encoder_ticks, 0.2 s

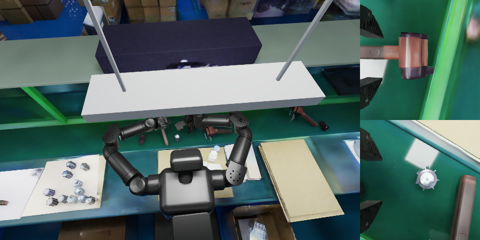R joints -101 -34 109 -106 -20 40 60, 490 -61 115, 13 8 -99, 86 49 15, 67. L joints 80 137 74 -107 156 7 72, 525 126 141, 33 6 -94, 22 -98 1, 67. Camera -192 35 1347, 53 -4 -85, -9 -100 -1
901,1659,3292,841,1821,2502,2728,67,2957,3602,2885,832,3823,2126,2871,67

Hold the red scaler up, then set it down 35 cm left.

890,1691,3291,827,1889,2415,2782,68,2960,3605,2883,834,3822,2103,2881,68
